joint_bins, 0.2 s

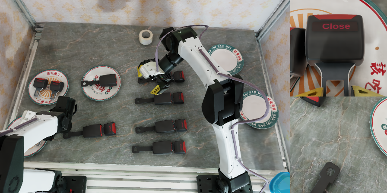R joints 23 138 128 -86 -46 -108, 368 -19 127, -36 65 -68, 82 56 11, 80. L joints -3 88 30 -30 -49 -83, 210 407 32, 11 75 -65, 98 -17 -4, 21. Camera 3 8 839, 40 -2 -92, -1 -100 2

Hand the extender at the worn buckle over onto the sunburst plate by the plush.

128 128 128 128 128 128 217 128 127 127 128 128 128 0
